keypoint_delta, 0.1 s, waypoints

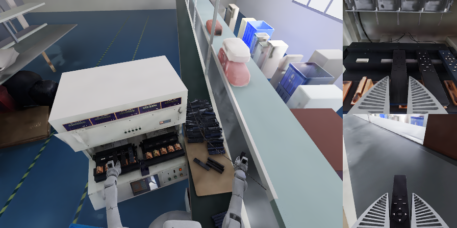R 598 1298 675, 44 54 72, 85 0 -52, 45. L -504 1244 629, -26 57 78, 95 0 31, 37. Camera 1322, -2 72 69, 100 2 0

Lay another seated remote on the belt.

R499501499496501501503501497 L500500500464500488535500511
